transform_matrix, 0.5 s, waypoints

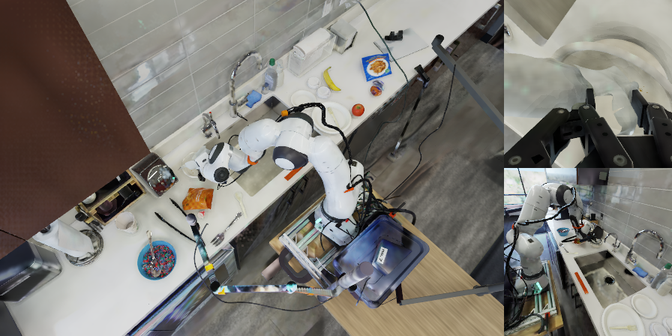R 610 324 238, 66 -3 -75, -54 69 -49, 40. Camera -145 622 1713, 34 -30 -89, -65 -76 0
matrix: -0.529 -0.536 0.658 0.610 -0.727 0.686 -0.027 0.324 -0.436 -0.493 -0.753 0.238; gripper: 0.040

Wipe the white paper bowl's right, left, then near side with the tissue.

matrix: -0.835 -0.091 0.542 0.615 -0.250 0.942 -0.226 0.362 -0.490 -0.324 -0.809 0.242; gripper: 0.004
